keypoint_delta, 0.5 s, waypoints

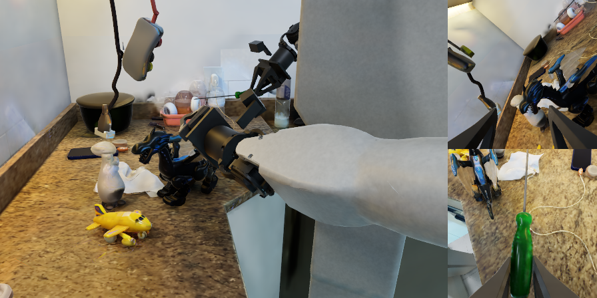R 90 224 1063, -64 69 -34, -46 2 89, 23. L -52 210 664, -50 2 87, 57 76 31, 54. Camera 429, 0 35 94, 100 0 0

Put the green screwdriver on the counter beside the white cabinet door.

R452455379511492485523491439 L507469554555527505599487552
